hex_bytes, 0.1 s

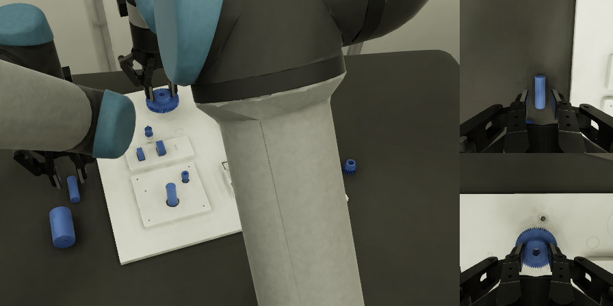R -130 650 771, 0 100 0, 95 0 32, 31. L -267 672 580, 0 100 0, 95 0 32, 29. Camera 716, 0 73 68, 100 0 0

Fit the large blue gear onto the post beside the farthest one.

804800814800800800FFF800800800800800800A8B
